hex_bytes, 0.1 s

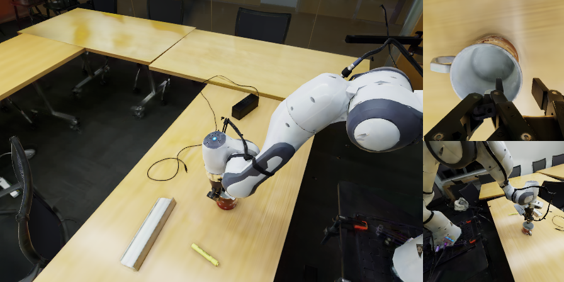R 21 876 589, 7 99 11, -55 13 -82, 40. Camera 976, -1 70 71, 100 2 0

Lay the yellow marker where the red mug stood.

82E8A17A87E0805806890
